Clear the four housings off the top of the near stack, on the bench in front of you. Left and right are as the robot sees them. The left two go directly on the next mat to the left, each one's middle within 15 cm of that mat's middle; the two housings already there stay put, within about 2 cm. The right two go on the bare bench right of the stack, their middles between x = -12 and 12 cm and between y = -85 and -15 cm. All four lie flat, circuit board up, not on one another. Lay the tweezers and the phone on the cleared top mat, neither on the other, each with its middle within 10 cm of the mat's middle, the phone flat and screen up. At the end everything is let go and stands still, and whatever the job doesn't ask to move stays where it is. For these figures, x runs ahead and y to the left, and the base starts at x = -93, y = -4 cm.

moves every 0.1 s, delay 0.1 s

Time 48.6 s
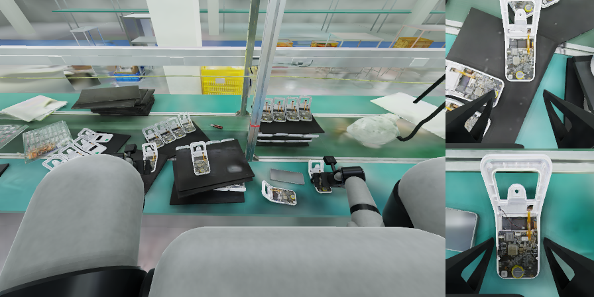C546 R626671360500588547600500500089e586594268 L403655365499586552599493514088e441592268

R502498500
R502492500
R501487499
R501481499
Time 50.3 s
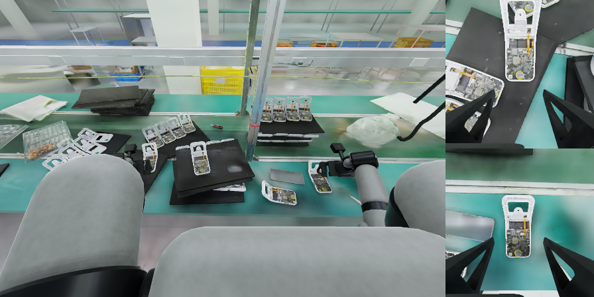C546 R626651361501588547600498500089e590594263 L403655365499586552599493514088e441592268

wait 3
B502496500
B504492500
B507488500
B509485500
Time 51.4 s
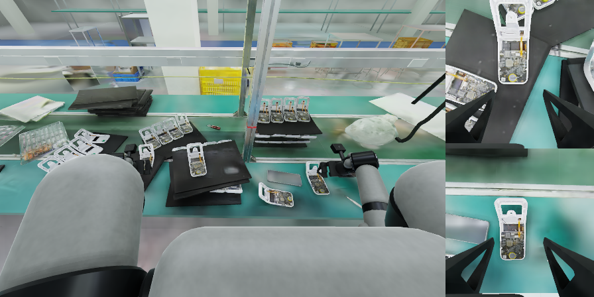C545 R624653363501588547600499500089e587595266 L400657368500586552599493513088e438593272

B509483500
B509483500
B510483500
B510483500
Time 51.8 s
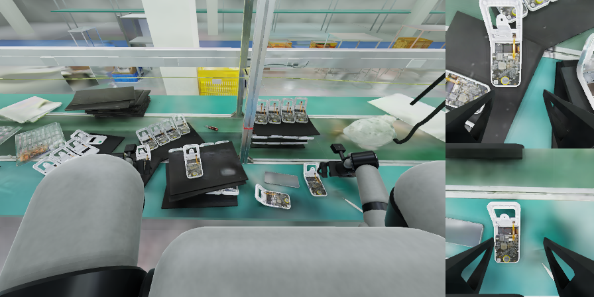C546 R626655363500588547600499501089e591597265 L402659365499586552599493515088e441595269

B507488500
B505492500
hold
hold
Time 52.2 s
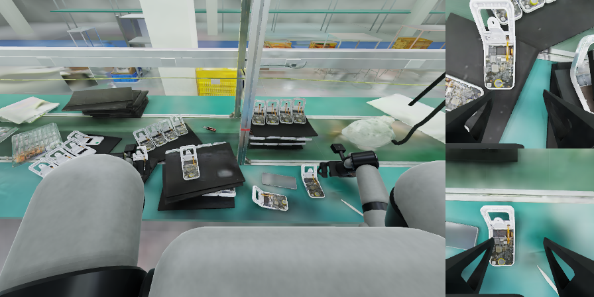C546 R626655363501588547600499501089e590598266 L402659367499586552599493514088e441596271

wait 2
R496498500500496500500 L502490500
R492498500500493500500 L504481500500500501500
R489499499499489499500 L516477502500499502500
R483501499499486499500 L526481500500498502500
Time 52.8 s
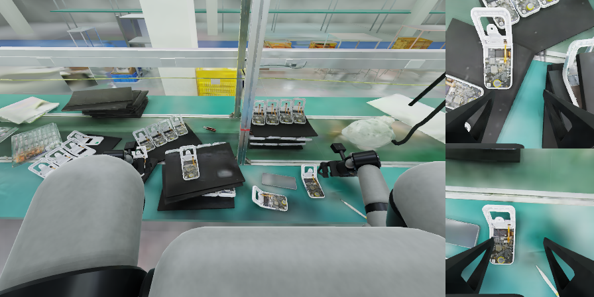C546 R624654363497589546600499508089e593597264 L405653367498586551599494514088e442597270

R486500499500488499500 L530488499500498501500
R488499499500488499500 L532493498499498501500
R485500499499487499500 L535492498499498502500
R485500499499487499500 L537491500
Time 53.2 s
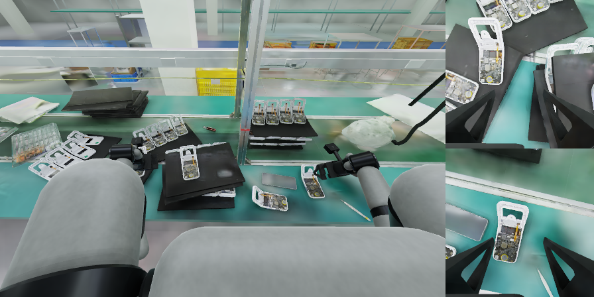C546 R619654362491589545597498523089e596595262 L415648367494586551598496517088e447600268

R486499499499487498500 L535492499499498501500
R486500498499486498500 L534493498498497502500
R485500499499487499500 L537492500499498502500
R487500498499487499500 L536491500
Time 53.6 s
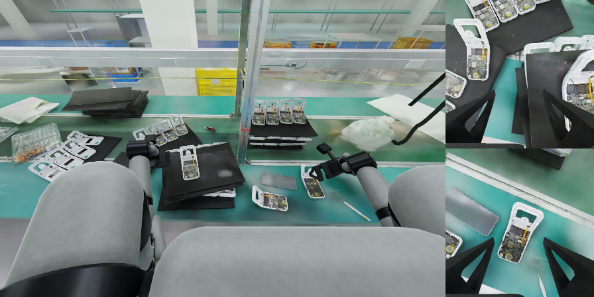C546 R612654362483590541591498541089e600592260 L431644367491586550598499519088e458604269

R486499499500486498500 L535490499500498502500
R487499499500487498500 L534491499
R487500498499487498500 L536491500499498501500
R486500498499487498500 L534490499499497502500
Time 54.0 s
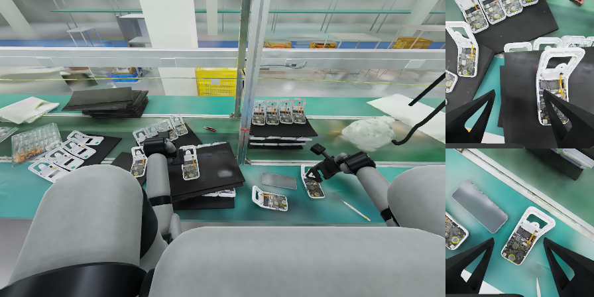C546 R606655361477591536582498557089e603590260 L444641367487586549598502522088e468606270

R487498500499487498500 L536489500500498501500
R487497501500486498500 L534490499499498501500
R487496502500485497500 L534491498499498502500
R489498500500487497500 L532490500500498502500
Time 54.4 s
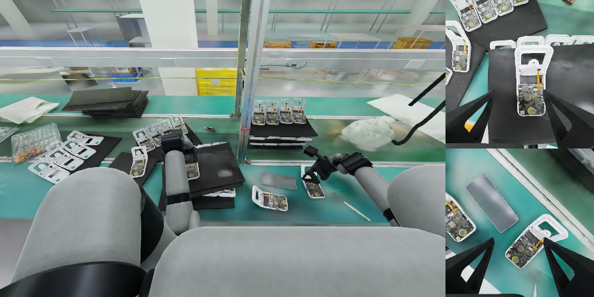C546 R600655360473592529570498571089e605587260 L458637367484586548597505524088e479606271

R486499501500486498500 L521501499e527497499
R484499501499483498500 L511511498499498501500e522498497
R477501502499481498500 L506518498
R476501503499481498500 L502518499
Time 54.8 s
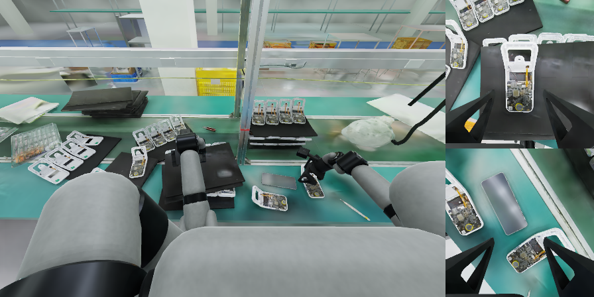C546 R593655359469592523556499583089e606585262 L463639367481586547596508526088e486606270

R470504505499481498500 L499510499
R467505507500482498500 L499504499
R473502508501488500500
R476504507500489500500 Le508498500
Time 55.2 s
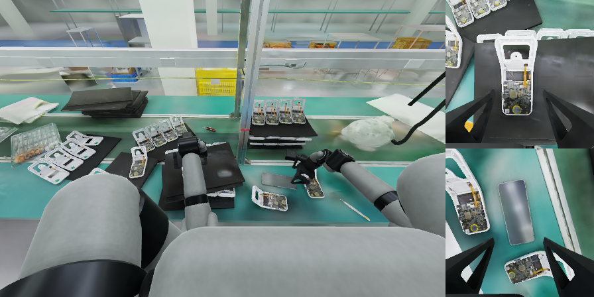C546 R581658360466593512533500595089e605583268 L464642367481586547596507526088e487606270

R478508506500488499500 Le509498500
R474506506500488500500 L503500500
R481507505500493500500 L502499501
R490509505501496500500
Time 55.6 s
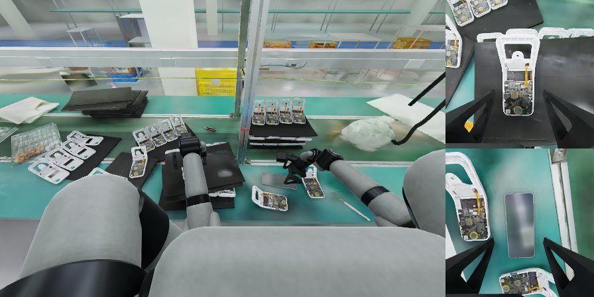C546 R575662362466594507521501598089e601584272 L463642367481587547596507526088e489606270

R492510503501497500500
R492508502
R493505503
R496505504
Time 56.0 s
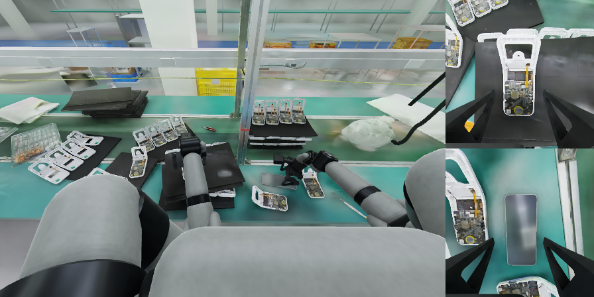C546 R574665362466594505520502598089e599585274 L463642366481587546596507526088e489606270

R496506503
R496506503
R495506503
R496503503
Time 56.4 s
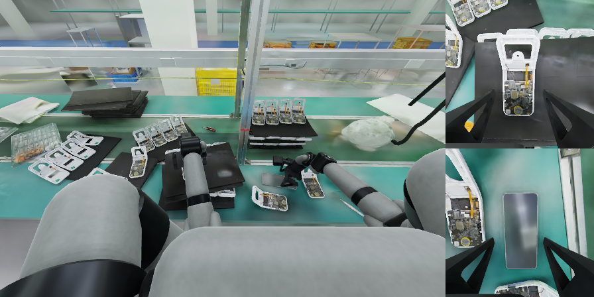C546 R574668362466594505520502598089e598586275 L463642367481586546596507526088e489606270

R496500503
R496499504
R496499504
R496499503
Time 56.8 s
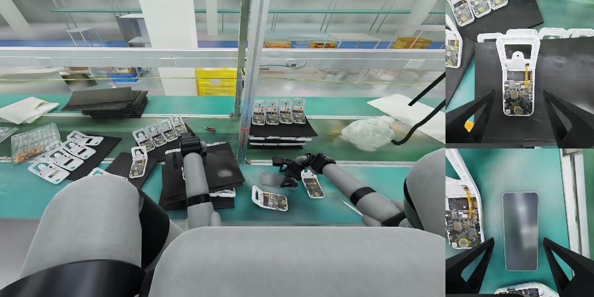C546 R574669362466594505520502598089e597586275 L463642367481586547596507526088e489606270

R497499502
hold
hold
hold
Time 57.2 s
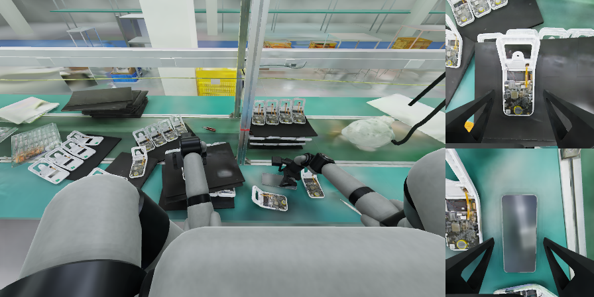C546 R573669362466594506519500598089e597586275 L463642367481586546596507526088e489606270

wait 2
R498505501500499499500 L499507499501500498500
R496511502 L497516498
R495510501 L497520496
R497506501 L497518497
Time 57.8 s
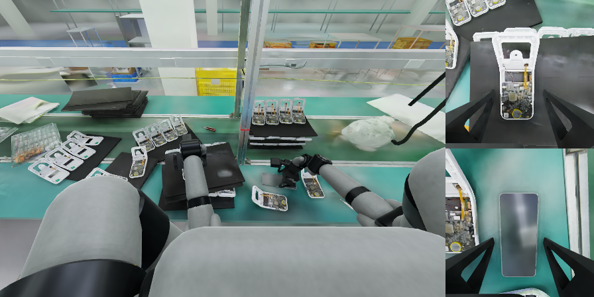C546 R572673363467594505518501598089e595587277 L463647366482586547597506525088e489606269

R500504501 L498513500
R501504501 L498512500
R501503501 L498508499
L499504499
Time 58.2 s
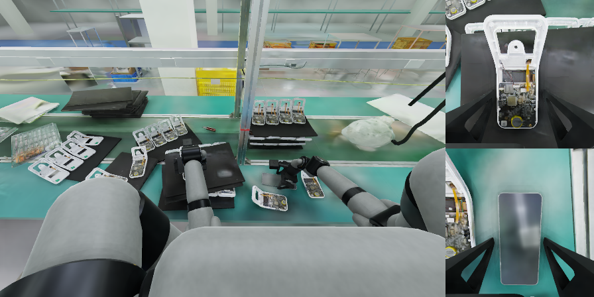C546 R572675362467594505517501598089e593588278 L463652366482586547597506525088e490607268

R501499502
R501498501
R501498501501500500471 L498499500500500499473
R501498501501501500471 L498499500500500499473
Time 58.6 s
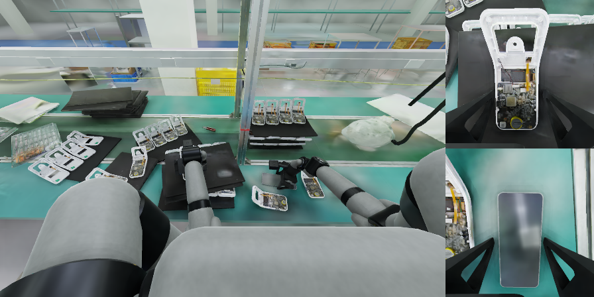C546 R571675363467594506517500599076e593588278 L463653366483586547597505525077e490607268

R502499500500501500484 L499499500500500499485
R501499500500500500488 L499499500500500499488
R502499499500500500488 L499499499500500500488
R502499499500500500488 L499499499500500500488
